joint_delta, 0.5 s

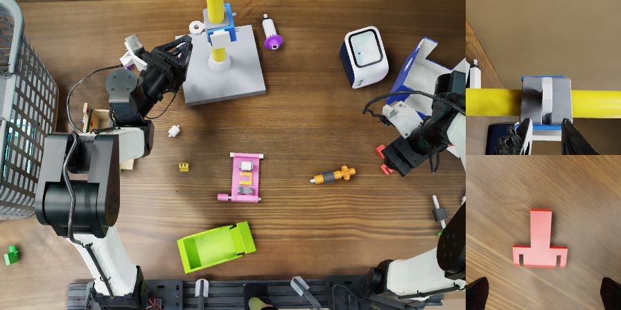R joints -18 98 64 -53 -2 -53, 292 -340 69, 5 2 -100, 58 -82 1, 84. L joints -3 117 51 64 32 -90, 508 132 180, 82 -57 0, 1 0 100, 21. Camera 44 41 903, 29 0 -96, -2 -100 0

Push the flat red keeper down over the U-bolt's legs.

R498512478527498508501 L500500500500500500501
